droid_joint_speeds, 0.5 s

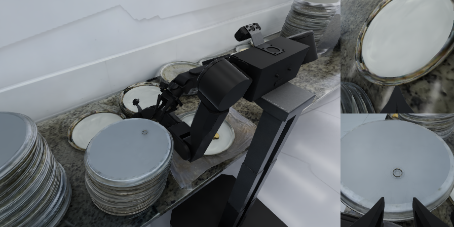R joints -57 -2 87 -97 -58 1 39, 252 269 300, -11 85 -51, 99 12 -2, 35. L joints 14 -1 -5 71 -31 32 -55, 482 314 83, 51 66 -56, 42 -75 -51, 0. Camera -329 640 892, 61 -45 -66, -59 -80 0

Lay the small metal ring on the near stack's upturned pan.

[-0.01, 0.00, 0.01, 0.00, -0.01, 0.00, -0.01, 0.64, 0.00, 0.00, 0.00, 0.00, 0.00, 0.00, 0.00, 1.00]
